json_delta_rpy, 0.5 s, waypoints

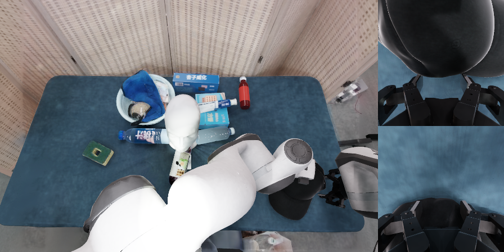R 358 -549 48, 15 14 -98, -96 26 -11, 60. L 405 -364 53, 3 -21 -98, -97 21 -7, 60. Camera 237 -16 865, 40 1 -92, 4 -100 1

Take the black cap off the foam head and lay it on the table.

{"right": {"position": {"x": 0.8, "y": -24.6, "z": 40.2}, "rotation": {"roll": -0.6, "pitch": 1.3, "yaw": 7.8}, "grip": 0.99}, "left": {"position": {"x": 4.3, "y": 28.7, "z": 41.1}, "rotation": {"roll": -2.0, "pitch": -0.6, "yaw": 0.0}, "grip": 1.00}}
